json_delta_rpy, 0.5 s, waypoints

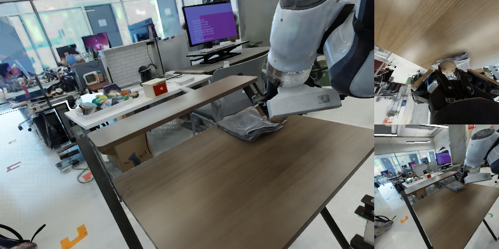R 640 -75 82, 43 -36 -83, 62 78 -2, 41. Camera 285 426 357, 79 -46 -40, -57 -80 -20

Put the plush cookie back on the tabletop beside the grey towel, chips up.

{"arm": {"position": {"x": -34.9, "y": -63.9, "z": -51.0}, "rotation": {"roll": 1.7, "pitch": -0.1, "yaw": -11.7}, "grip": 0.00}}
